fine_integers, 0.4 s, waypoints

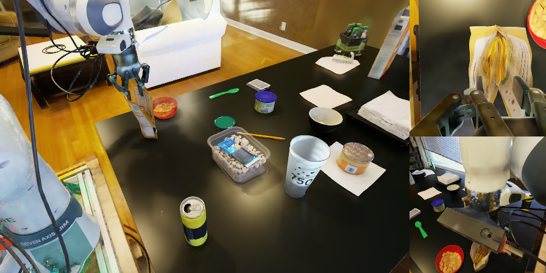R 307 318 178, -1 0 -100, 99 10 -1, 40. Camera 159 -396 575, 38 65 -65, 85 -53 -3
30663,31766,17844,-21023,-23291,139,4004

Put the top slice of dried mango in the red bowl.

30625,31712,15365,-21084,-23357,55,4039
